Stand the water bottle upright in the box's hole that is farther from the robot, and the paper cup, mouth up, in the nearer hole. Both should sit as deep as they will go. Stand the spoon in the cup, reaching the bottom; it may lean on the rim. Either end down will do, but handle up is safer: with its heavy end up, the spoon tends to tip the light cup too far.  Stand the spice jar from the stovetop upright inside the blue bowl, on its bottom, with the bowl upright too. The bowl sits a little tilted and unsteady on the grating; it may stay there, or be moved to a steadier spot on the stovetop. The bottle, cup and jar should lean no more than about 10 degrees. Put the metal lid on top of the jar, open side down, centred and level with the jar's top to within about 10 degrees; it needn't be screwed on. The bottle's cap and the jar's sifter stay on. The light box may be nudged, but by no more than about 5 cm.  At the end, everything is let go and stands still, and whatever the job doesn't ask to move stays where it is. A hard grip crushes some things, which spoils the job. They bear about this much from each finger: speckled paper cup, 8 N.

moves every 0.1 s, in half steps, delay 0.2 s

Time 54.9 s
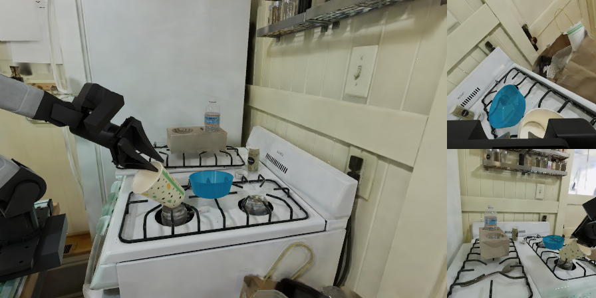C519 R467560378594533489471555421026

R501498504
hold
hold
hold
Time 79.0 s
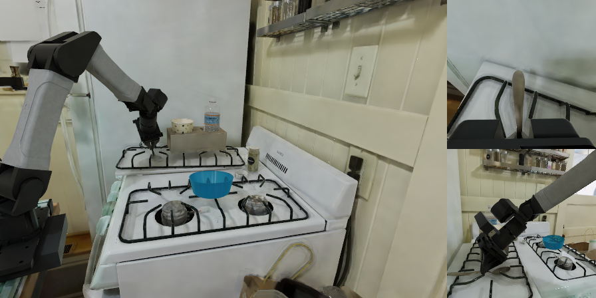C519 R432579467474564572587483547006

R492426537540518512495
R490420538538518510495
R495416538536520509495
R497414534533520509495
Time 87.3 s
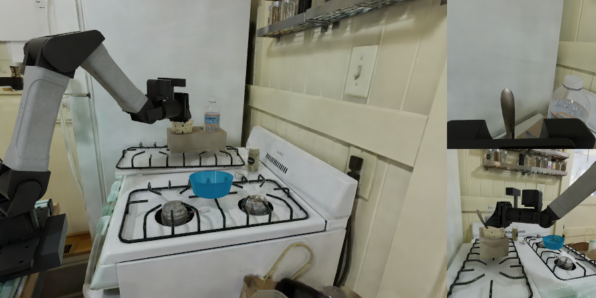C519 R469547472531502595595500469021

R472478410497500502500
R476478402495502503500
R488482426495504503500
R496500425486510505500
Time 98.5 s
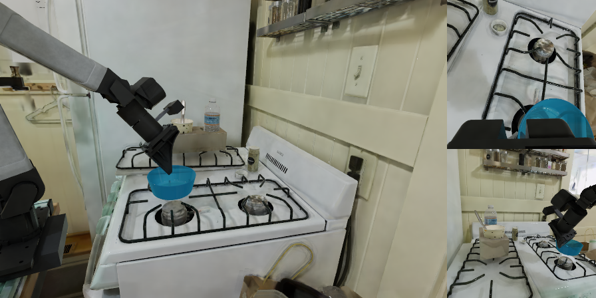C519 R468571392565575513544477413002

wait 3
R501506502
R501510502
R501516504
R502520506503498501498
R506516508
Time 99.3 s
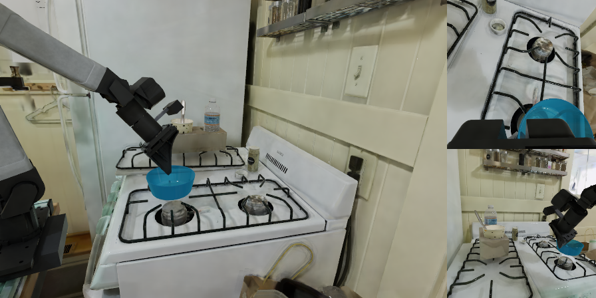C519 R468571391564575512544477413002

R508514512
R509514513506498498498
R508516512
R503520508503498501498
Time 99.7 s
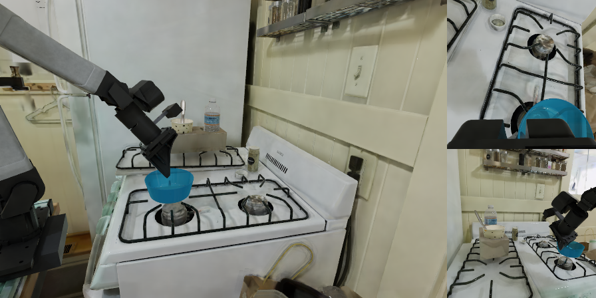C519 R468573391565575513544477413002

R503516508
R507510510
R507508510
R507510510
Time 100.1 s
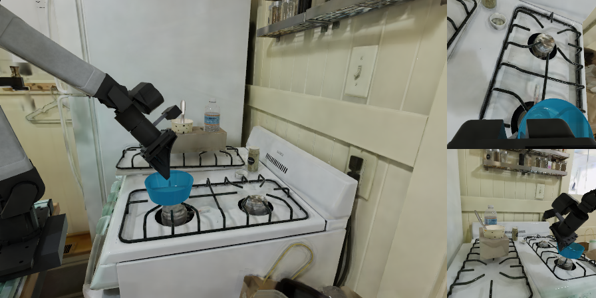C519 R467574390565575513544477413002

R504508509503498501524
R502504506503498501524
R502502503500498500522
hold
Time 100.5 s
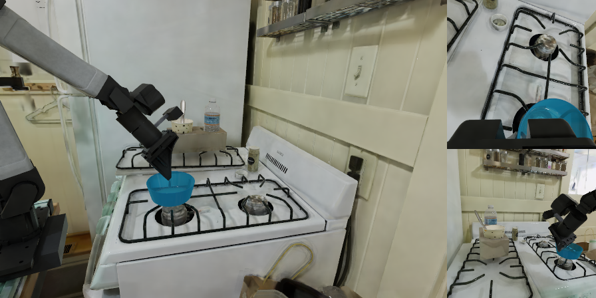C519 R468575392565575514544478413015

R497504499
R498502497
hold
hold
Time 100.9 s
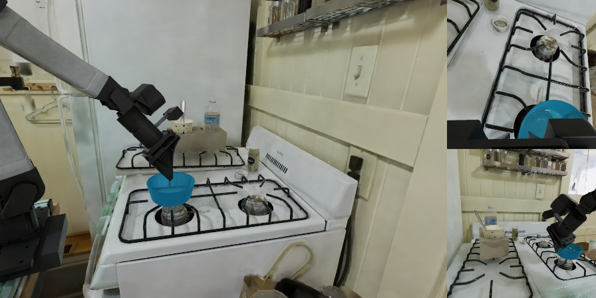C519 R468575392565575514545478413026

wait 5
R494488495
R492476491498502504500
R492450491
R495422496
R516408520508496497500
R533414533511494495500
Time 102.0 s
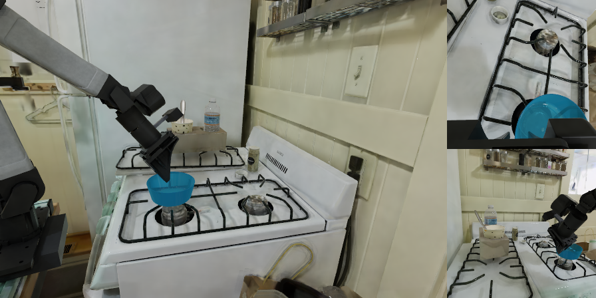C519 R466573390562578511546476415026

R547438547514492495507
R558462552514492495507
R567478558515490494506
R557480551516492491500
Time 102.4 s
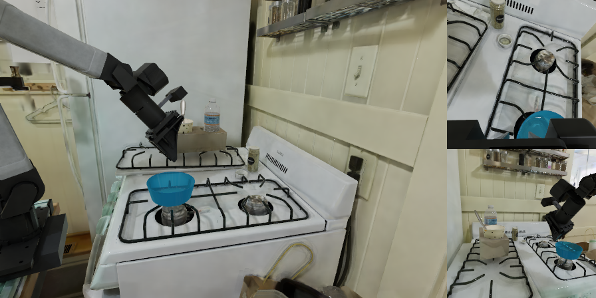C519 R471562396564575518548480415031

R565472559519492489507
R577468569520492486507
R588468575523492487505
R591472576523492487506
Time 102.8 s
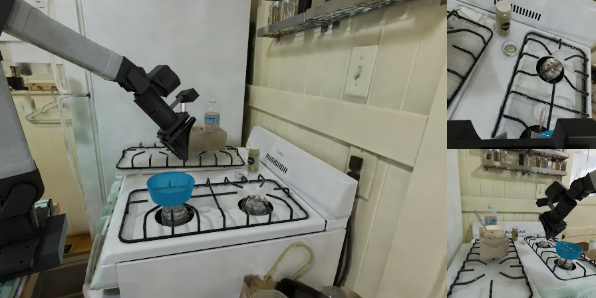C519 R479563403562574524552484416040

R589474572523492487506
R585474570521492488505
R586474572521490488507
R587474573521490488507
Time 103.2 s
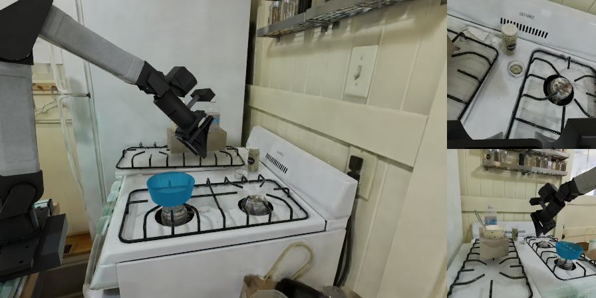C519 R489564411563572530554488417046

R585476570521492488505
R585478570519492489506
R584478568519492489506
R578478563518492490505
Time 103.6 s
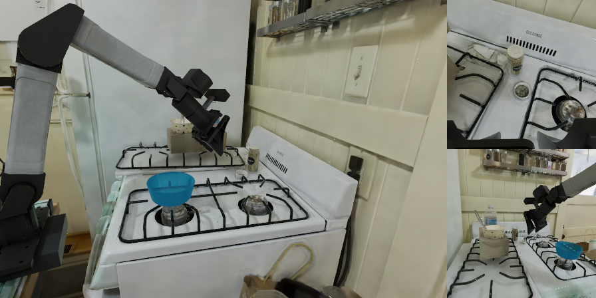C519 R500564420563568538557493418053

R570478556516494491506
R559480547514496493506
R553480541513496494500
R544484533511498495500
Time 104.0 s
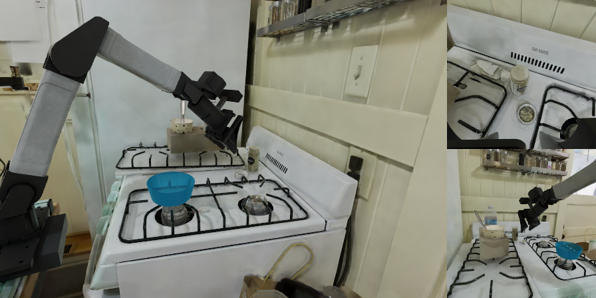C519 R510565429563565544560496420062

R541486528510498493500
R535488519508500494500
R534488518507500495500
R536484517508502494500
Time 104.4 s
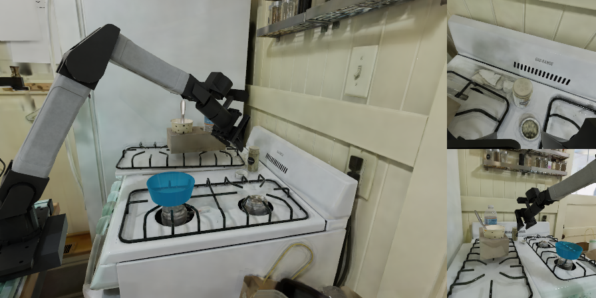C519 R514564433562563547561499421064

R536484517507502493500
R534486513505502494500
R531488513507502495500
R526488509507502495500
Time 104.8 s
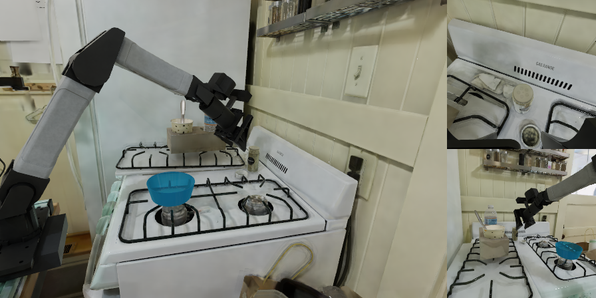C519 R517564435562561548561499421064

R521488505505502497500
R518486505504502495500
R519486506504502495500
R518488505504502495500
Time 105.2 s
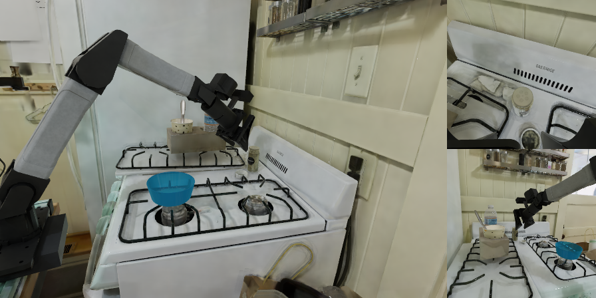C519 R518565436563561549562500421064

R517488503
R511492502
R508496502
R504498502
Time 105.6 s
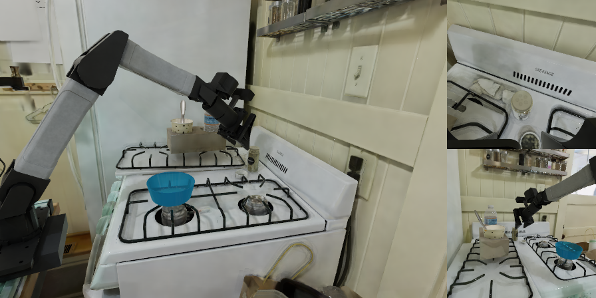C519 R520563436564559549561500421064

hold
hold
hold
R510506508
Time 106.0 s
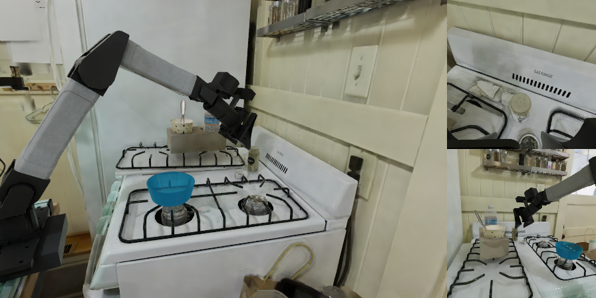C519 R521563437564559549561500421064

R522514514503500498500
R532530522
R535542522
R527536515
R522530511498502504500
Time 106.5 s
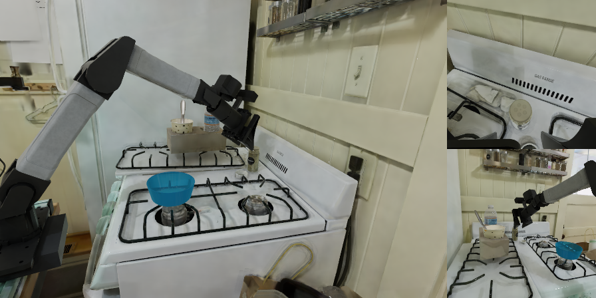C519 R524565439565557550561500421064

R517522510
R517514510498500504500
R509520506496500505500
R505524504496500508500
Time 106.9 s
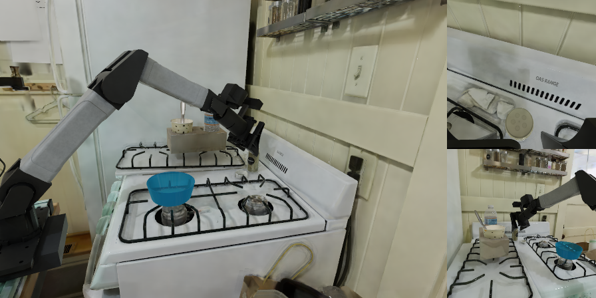C519 R529570442565557550561500421064

R502528499496500508500
R502528499496500508500
R498526497496500508500
R500522500496500508500
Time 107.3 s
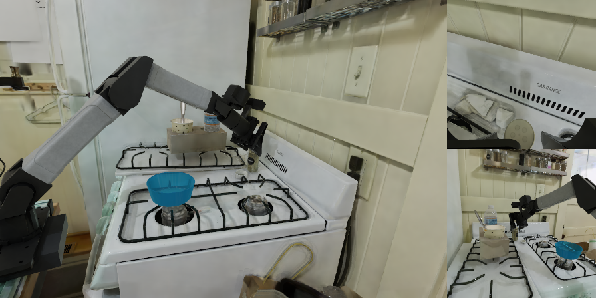C519 R532571445566556550561500421064

R500520500496500505500
R499518498496500505500
R494516495495500506500
R494514495497500507500
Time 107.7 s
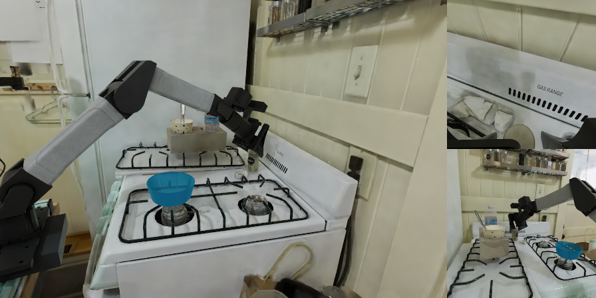C519 R533573446566556550561500421064

R493512493496500505500
R491512494497500507500
R491512494497500507500
R491512494496500505500
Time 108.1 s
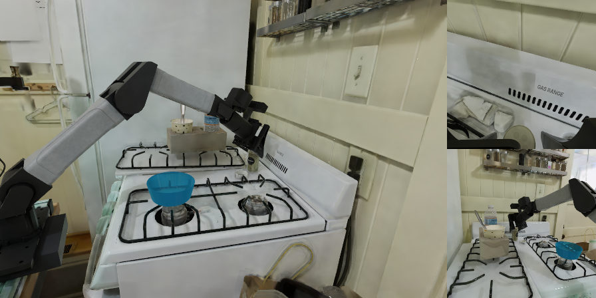C519 R534573446566556550561500421064

R493510493496500505500
R495508496
R496506498
hold
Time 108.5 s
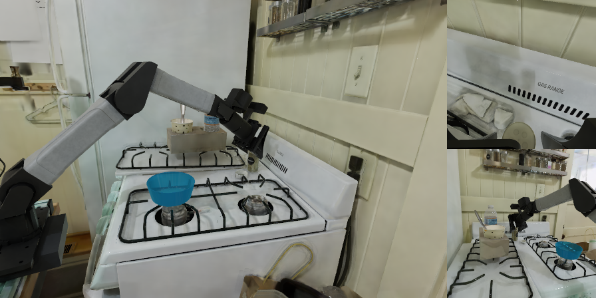C519 R533575445565559549561500421064

hold
hold
R500500500500500500495
R501500502500500500495
R500500500500500500490
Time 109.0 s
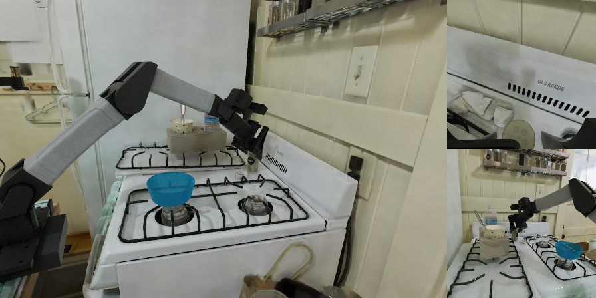C519 R532575445564559549561500421063

R501500502500500500490
R501498502500500500490
R501498502500500500490
R500498500500500500490
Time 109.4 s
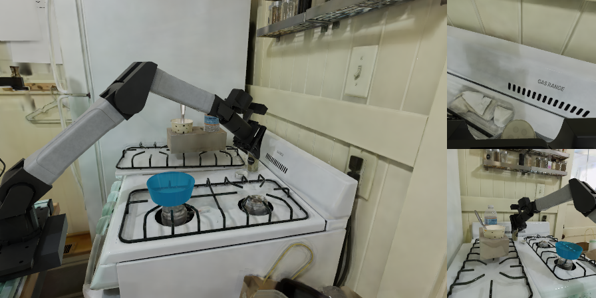C519 R532575445564559549561500421044

R500498500502500499490
R500498500502500499490
R502500499502500499495
R500498500502500499495
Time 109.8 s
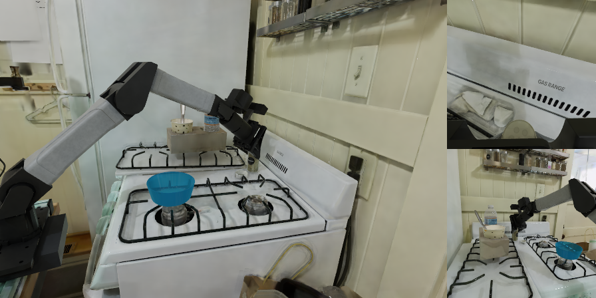C519 R532575445564559549561500421040

R498480497500500500495
R493464493500500500505
R486436487
R480412482497500502500
R478380479500500500500
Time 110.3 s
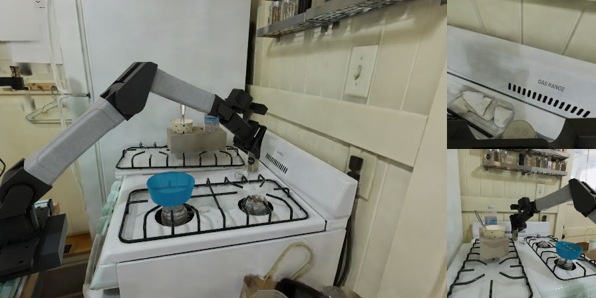C519 R532575445564559549561500421040

R482348478504502495500
R490352485509502489500
R485352471513504484500
R476364455514506481500
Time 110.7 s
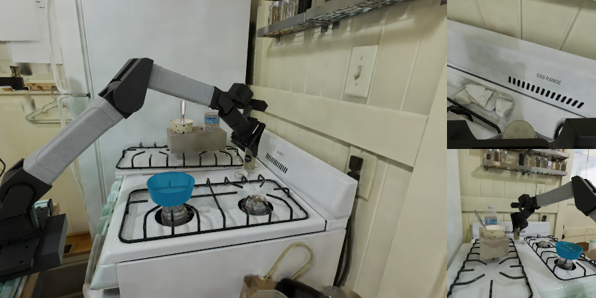C519 R529569442561565546561500420040

R460390438511508485500
R456406436511510485500
R459416441513510484500
R456422443511510485500
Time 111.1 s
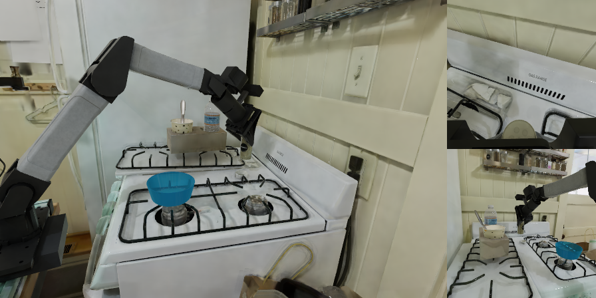C519 R522559433562564545559500419040

R456422443511510485500
R455422441510510483500
R474426459512508482500
R473430458510508483500
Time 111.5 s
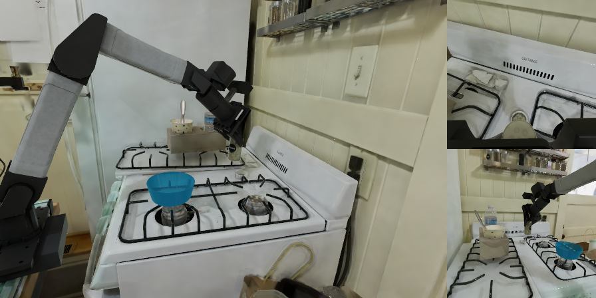C519 R512557423563565543556501417040

R468434454510508483500
R452442441508508487500
R465442453508506487500
R466442455508508487500
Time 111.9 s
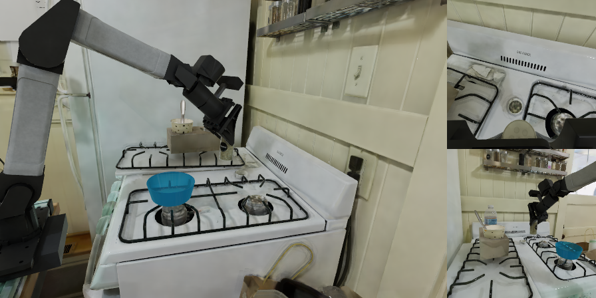C519 R506555416564564542555501416040

R461450451505506489500
R442464438503508493500
R454464447501506494500
R451464444503506493500
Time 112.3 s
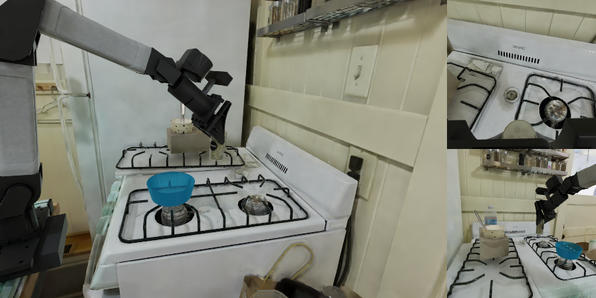C519 R499552409566563541553501415040

R449468440503506493500
R439474433501506494500
R434478433501504494500
R432480437503502493500
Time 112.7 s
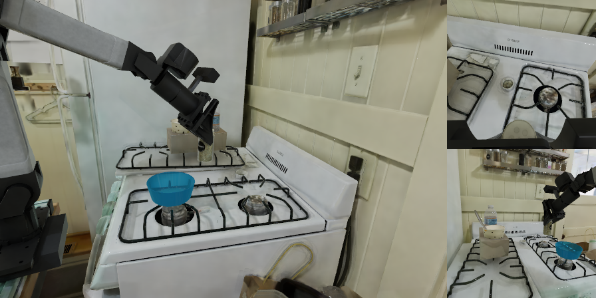C519 R490550398567564539550501413040

R437488444503498493500
R445494448501498494500
R457496459501498494500
R464496466500500493500
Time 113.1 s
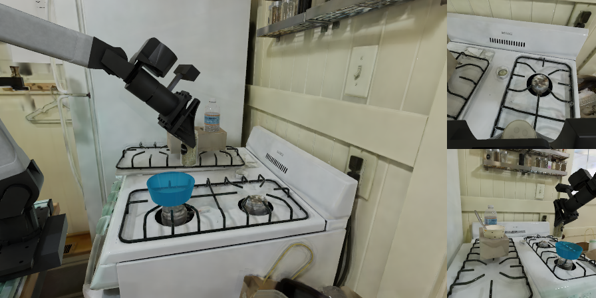C519 R482549390568562538547501412040

R469496473500500493500
R474494477500498493500
R480492478501498494500
R487490485501498494500
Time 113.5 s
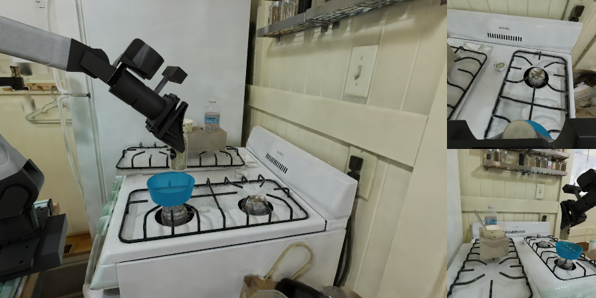C519 R476550384569562537547501411040

R485492486501498494500
R484492487500498493500
R481492484500500493500
R483490483500500493500
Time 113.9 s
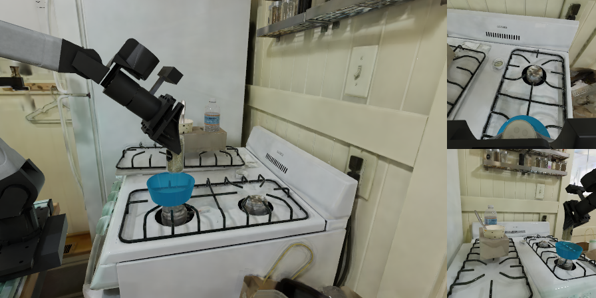C519 R475551382569562537546501411040

R488490486500500493500
R493492490501500494500
R494492495
R494492495
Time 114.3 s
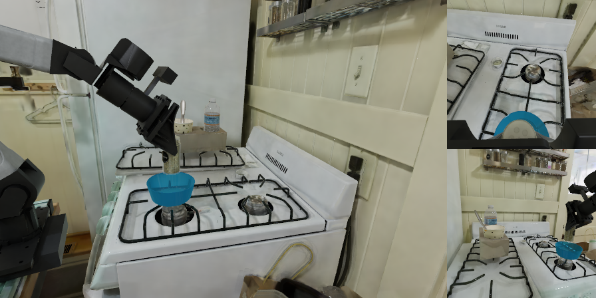C519 R474551380570561536545501411040

R495492496501498494500
R493490497501498494500
R496490498
R497492499
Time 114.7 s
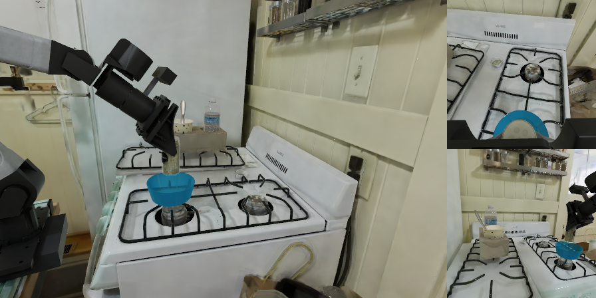C519 R473551380571561536545501411040

R500496500
hold
hold
hold
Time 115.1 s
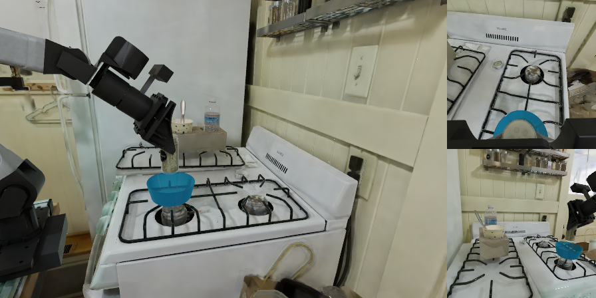C519 R473550380571559537546500411040

R503506501499500498490
R506514501
R507524503501500494490
R511526505503500493490
R513528505503500491490
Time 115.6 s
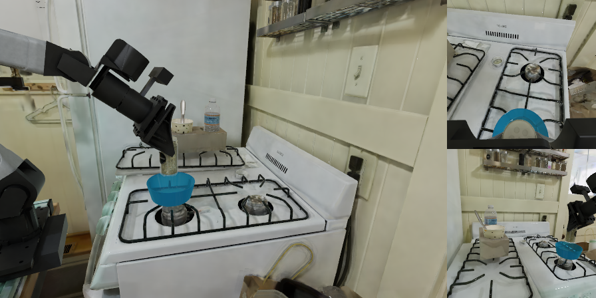C519 R472553379570561537546500411040

R517524507505500489490
R520524508504500488490
R520520508503502491490
R518514509503502491490
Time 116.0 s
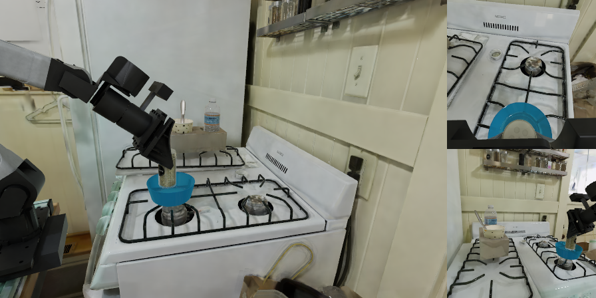C519 R471560379570561536546500411040

R518510509502502492490
R516510509503500493490
R513512505503502493490
R512510504
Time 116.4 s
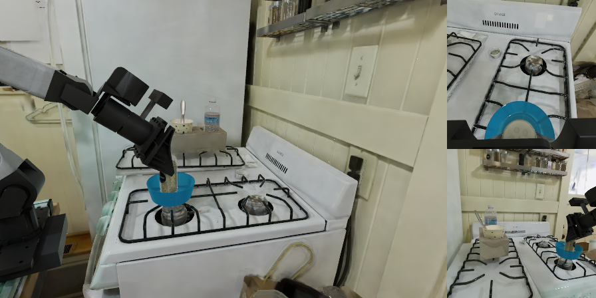C519 R472564379571560537546500411040

R508510504501500497490
R508506504
R508508504
R508506504
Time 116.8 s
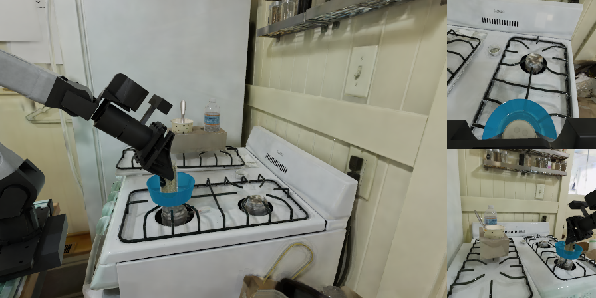C519 R472566379571560537546500411040

R508504504
R511498505
R511498505
R509498503499502498517
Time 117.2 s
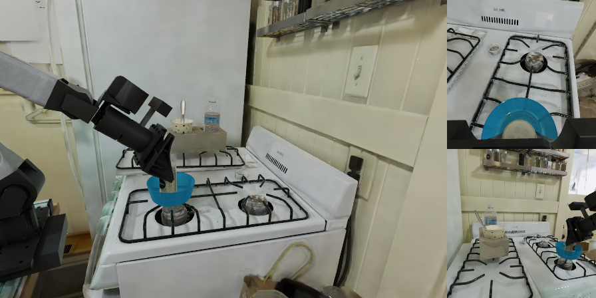C519 R471567379571560537546500411040

R508498504499502498517
R508498504499500498515
R506496501
hold
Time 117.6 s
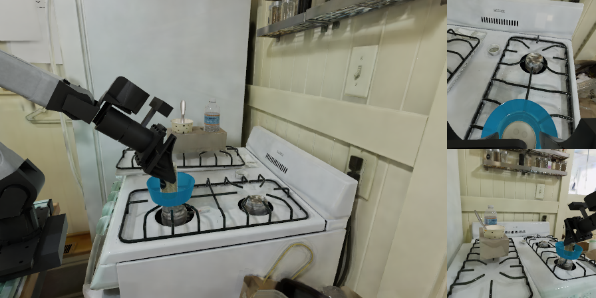C519 R472567379572559537546499411058

hold
hold
hold
hold
